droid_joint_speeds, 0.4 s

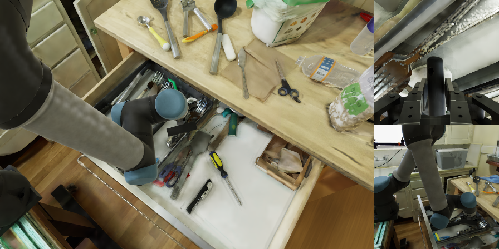R joints -220 -50 122 -170 -64 88, 555 -151 -145, 38 25 -89, -78 60 -16, 21. Camera 232 -451 612, 35 29 -89, 64 -76 1

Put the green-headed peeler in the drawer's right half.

[-0.24, -0.46, 0.18, 0.39, 0.03, -0.26, 1.00]
